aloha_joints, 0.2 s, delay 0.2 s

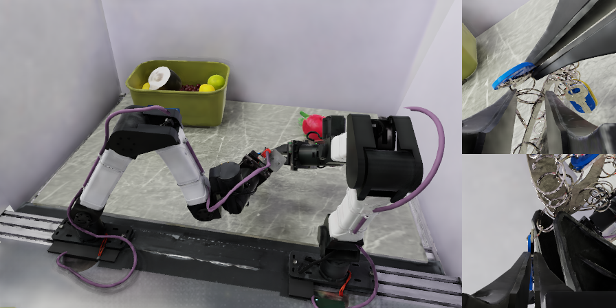R joints 4 74 29 1 -58 87, 243 -123 152, 31 87 -38, -66 -9 -75, 3. L joints -79 124 52 82 -63 41, 238 -92 132, 95 -29 8, -20 -83 -52, 23. Camera -452 -143 705, 77 14 -62, 17 -98 0
[-1.387, 2.163, 0.912, 1.429, -1.092, 0.715, 0.27, 0.070, 1.295, 0.499, 0.025, -1.017, 1.518, 0.04]

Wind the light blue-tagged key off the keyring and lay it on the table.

[-1.386, 2.167, 0.916, 1.432, -1.090, 0.718, 0.14, 0.058, 1.236, 0.427, 0.146, -0.990, 1.523, 0.00]
